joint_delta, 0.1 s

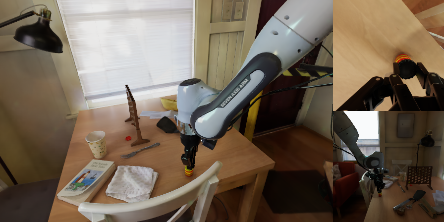R joints 6 29 -5 -116 3 144 0, 596 15 59, -2 -1 -100, -1 100 -1, 31. Camera 422 516 584, 42 -78 -47, -89 -45 -6

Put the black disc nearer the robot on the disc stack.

R497511503500505523496469
